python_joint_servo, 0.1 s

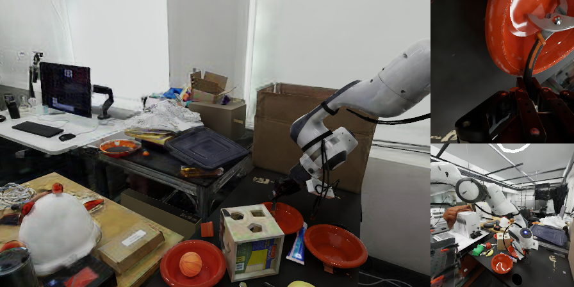R joints -18 71 7 -75 72 158 -67, 745 -130 72, 51 33 -80, 16 87 46, 14. Camera 270 608 613, 69 -63 -37, -67 -75 3
arm.servo_j([-0.315, 1.240, 0.124, -1.317, 1.249, 2.761, -1.172])
arm.gripper.move(0.014)

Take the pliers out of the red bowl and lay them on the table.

arm.servo_j([-0.322, 1.168, 0.128, -1.387, 1.256, 2.757, -1.178])
arm.gripper.move(0.000)
